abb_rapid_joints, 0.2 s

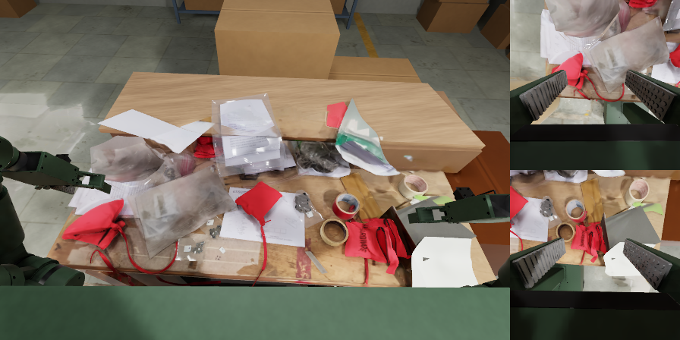R joints 123 -85 72 135 15 -146 -152, 372 -437 287, 32 -1 -95, 0 -100 1, 85. L joints -111 -87 108 -138 -6 140 -24, 449 432 290, 29 -1 -96, 1 -100 1, 85. Torso joints 319. Base. Head 0 54. Camera 115 0 849, 59 0 -81, 0 -100 1
T_ROB_R: MoveAbsJ [123.1,-85.4,72.0,134.5,14.7,-146.3,-151.5], vmax, fine, tool0;
T_ROB_R: g_MoveTo 85.2;
T_ROB_L: MoveAbsJ [-110.5,-87.5,108.2,-137.9,-6.3,140.2,-23.8], vmax, fine, tool0;
T_ROB_L: g_MoveTo 85.2;
Set_torso [319.0];
Set_base [0.0,0.0,0.0];
Set_head [0.0,54.3];

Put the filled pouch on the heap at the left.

Set_base [9.6,2.6,-0.2];
